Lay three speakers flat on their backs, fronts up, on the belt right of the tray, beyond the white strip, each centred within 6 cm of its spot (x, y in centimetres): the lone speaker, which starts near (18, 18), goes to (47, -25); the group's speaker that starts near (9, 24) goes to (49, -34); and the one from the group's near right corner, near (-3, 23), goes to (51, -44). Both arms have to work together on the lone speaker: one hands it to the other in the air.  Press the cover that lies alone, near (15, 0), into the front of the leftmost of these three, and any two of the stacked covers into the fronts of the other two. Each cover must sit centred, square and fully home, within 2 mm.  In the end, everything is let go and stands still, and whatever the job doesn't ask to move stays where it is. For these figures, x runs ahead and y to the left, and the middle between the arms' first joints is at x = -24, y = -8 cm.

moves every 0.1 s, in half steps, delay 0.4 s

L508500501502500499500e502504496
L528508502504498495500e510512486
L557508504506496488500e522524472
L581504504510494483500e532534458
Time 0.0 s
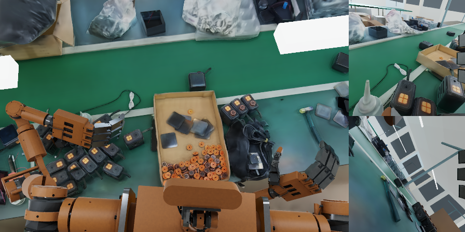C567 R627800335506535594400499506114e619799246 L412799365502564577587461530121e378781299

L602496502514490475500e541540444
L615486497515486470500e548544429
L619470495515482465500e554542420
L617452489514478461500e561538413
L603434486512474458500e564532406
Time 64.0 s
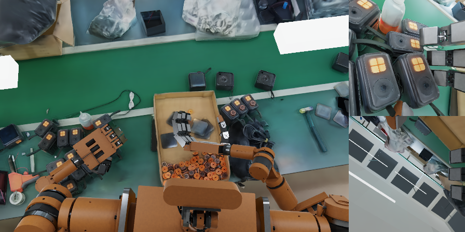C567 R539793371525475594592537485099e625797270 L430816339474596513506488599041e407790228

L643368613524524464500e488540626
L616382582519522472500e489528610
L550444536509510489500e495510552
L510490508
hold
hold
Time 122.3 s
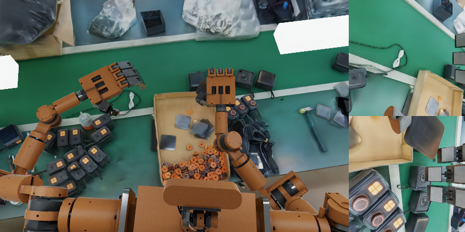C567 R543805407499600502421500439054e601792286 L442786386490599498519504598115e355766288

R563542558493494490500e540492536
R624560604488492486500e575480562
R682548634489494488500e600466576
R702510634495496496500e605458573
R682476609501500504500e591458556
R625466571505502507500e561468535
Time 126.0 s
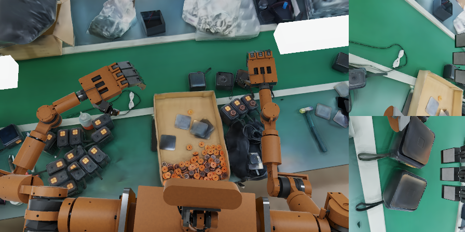C567 R594822438501600493423497437083e599784297 L442786386490599498519504598115e355766288

R484498484494512499500e712554513
R475496486497512507500e732570513
R479498488497510507500e746582516
R484498487496510505500e754592517
R479494491497508510500e755594522
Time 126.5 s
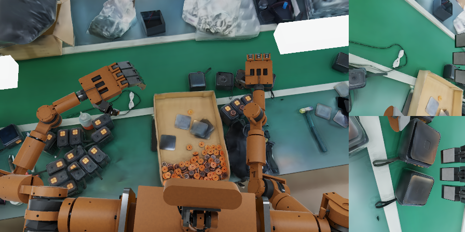C567 R592821433504599488415498447083e581778295 L442786386490599498519504598115e355766288

R480496489495508511500e751592527
R481494491495506511500e745588533
R483516480491504504500e707564533
R486548463486502500500e635532522
R503544469486506498500e555510508
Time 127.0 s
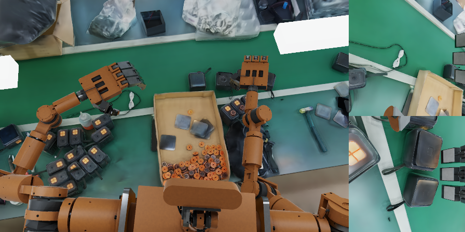C567 R588819431502599488411496455083e577776293 L442786386490599498519504598115e355766288

R496508488494504499500
R496494498500504500500
R495498496498504501500
R495498496
R495498496500502500500
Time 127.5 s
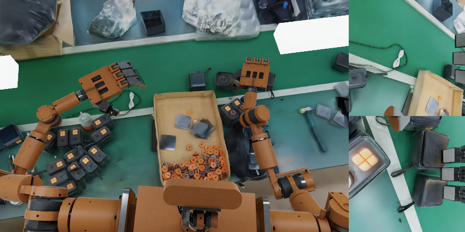C567 R587820428498599483409491460083e604786296 L442786386490599498519504598115e355766288

R497500495500504500500
R497500495
R496498498498502501500
R496498498
R497500495498504501500
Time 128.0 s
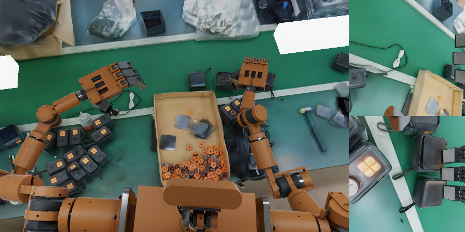C567 R585818427497598483408491463083e602786296 L442786386490599498519504598115e355766288

hold
R496496498e505498507
R495492496500504500500e506498508
R496494498
hold
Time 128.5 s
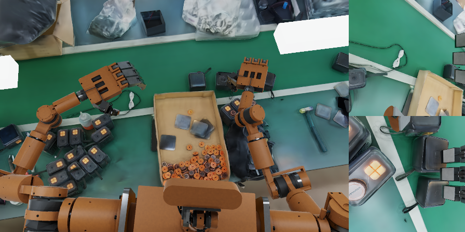C567 R584818426496598482407490465083e600786296 L442786386490599498519504598115e355766288

hold
hold
hold
R501506502
R502512503500498500500
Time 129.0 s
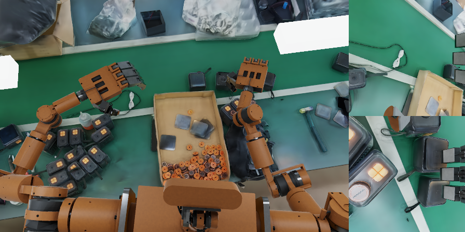C567 R583818426495598482406489467083e600785297 L442786386490599498519504598115e355766288

R503518505
R502520503
R501518502
R500512500
R498508501
R498508501500502500500
R498508501
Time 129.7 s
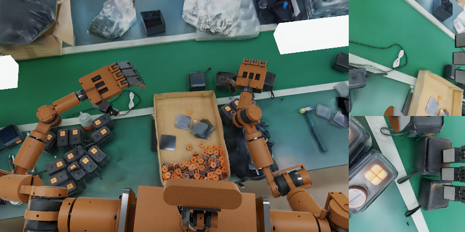C567 R583821426495598482407489466083e601785297 L442786386490599498519504598115e355766288

R497510500500502500500
R499510498
R500508500e510498508
R500504500e511498509
hold
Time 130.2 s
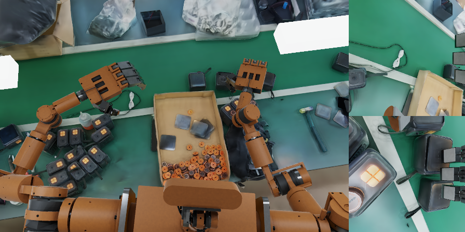C567 R584823427495598483406489467083e601785298 L442786386490599498519504598115e355766288

R500490500
R500478500
R499482498
R497480500500502500507
R500476500500502500507
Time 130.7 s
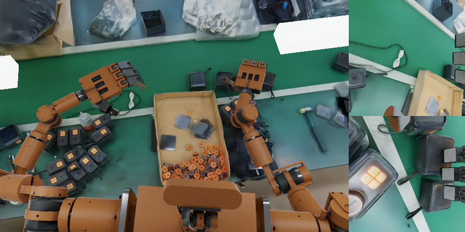C567 R583823427496598483406490467083e602784299 L442786386490599498519504598115e355766288

R500472500
R498484501
R498484501e510496508
R500476500e511496509
R500478500
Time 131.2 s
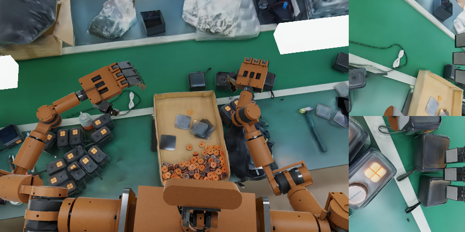C567 R584818427496598482406490469089e602784299 L442786386490599498519504598115e355766288

R498486501
R500492500
hold
hold
hold
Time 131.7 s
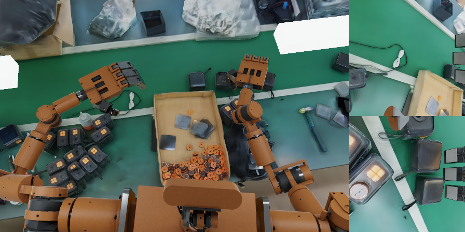C567 R583813427495598482406490468089e602784300 L442786386490599498519504598115e355766288

hold
R498498501e501500502
R494492509503496500500e501500502
R490484517507492500500e501500502
R483476524512488499500e501498502
R477468531514486500500e500498503
R470462533516482499500e501496504
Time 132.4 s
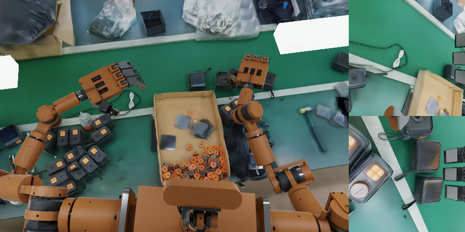C567 R583812427495598482406489468089e602783301 L442786386490599498519504598115e355766288

R461458535518478497500e502496506
R454452535520476498500e502496506
R449452531520472498500e502496506
R440452525519468496500e500496507
R432456518518466497500e500494507
